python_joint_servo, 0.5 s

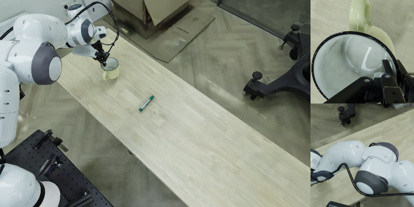R joints 28 53 5 -79 -19 128 24, 629 346 108, 5 -17 -98, -33 93 -18, 10. Camera 196 -411 1038, 39 34 -86, 65 -76 0
arm.servo_j([0.490, 0.923, 0.080, -1.378, -0.328, 2.238, 0.419])
arm.gripper.move(0.010)

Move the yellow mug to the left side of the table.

arm.servo_j([0.517, 0.999, 0.078, -1.297, -0.330, 2.229, 0.431])
arm.gripper.move(0.000)
